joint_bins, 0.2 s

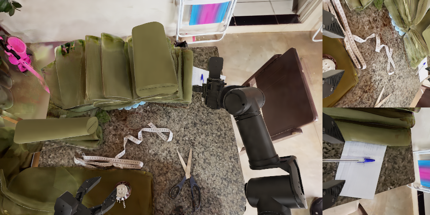R joints -52 -35 31 -68 -82 61 -42, 656 -321 70, 52 -7 -85, -12 -99 1, 73. L joints -51 87 -86 -162 85 24 48, 264 97 133, 56 -40 -73, -58 -82 1, 64. Camera 253 -93 868, 37 -2 -93, -6 -100 0

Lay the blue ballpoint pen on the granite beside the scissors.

128 127 128 127 127 129 128 172 128 128 128 128 128 128 128 151
